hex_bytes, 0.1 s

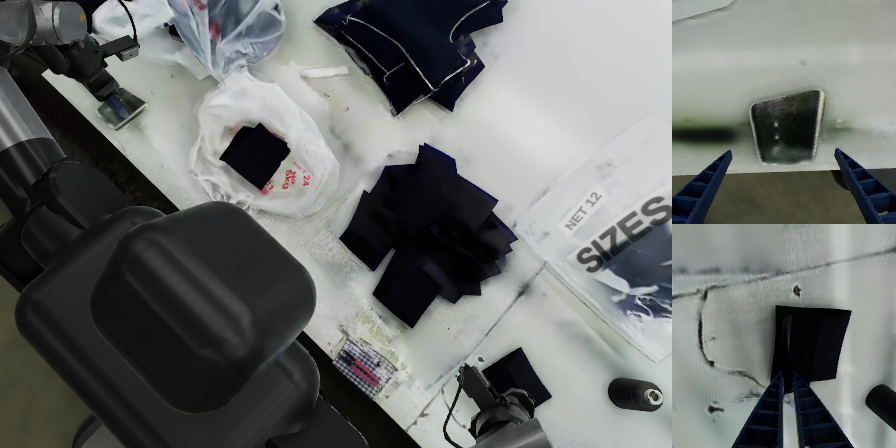R 318 1083 -83, 24 95 19, 76 -31 58, 9. L -508 1098 569, 0 100 0, 71 0 -71, 100. Camera 1150, 0 97 25, 100 0 0

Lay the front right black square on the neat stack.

7F68CE72D8667EA81FFFF800800800800800800000
